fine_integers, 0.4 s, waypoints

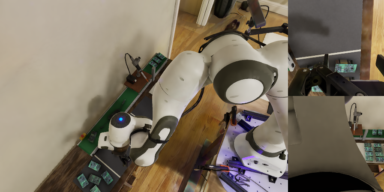R 503 359 107, 0 24 -97, -98 21 5, 81. Camera 311 430 993, 27 -43 -86, -85 -53 0
50254,35854,10728,-18628,23223,2854,8137

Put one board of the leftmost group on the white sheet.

51553,44730,6375,-17830,23390,2546,8114
